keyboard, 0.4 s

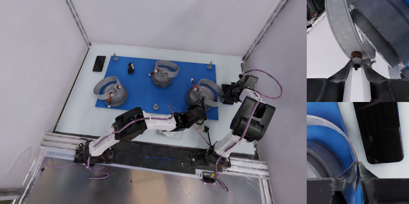R 417 880 499, -3 81 59, 87 30 -38, 5. L 255 824 439, 65 39 65, -63 76 17, 15. Camera 937, -1 88 47, 100 1 0

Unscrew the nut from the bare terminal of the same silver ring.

R> r1 x5 L> d1 r1 s1 k18 q10 l18 x15
